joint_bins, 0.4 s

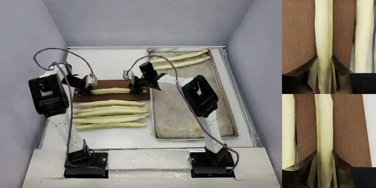R joints 37 130 89 -4 -37 -36, 386 100 39, 9 82 -57, 100 -6 7, 27. L joints 16 120 85 -62 43 105, 379 325 40, 11 -68 -73, -99 -10 -5, 26. Camera -109 45 859, 50 -1 -87, -1 -100 1

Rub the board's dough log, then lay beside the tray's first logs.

127 127 142 111 127 127 37 128 128 140 114 128 128 36
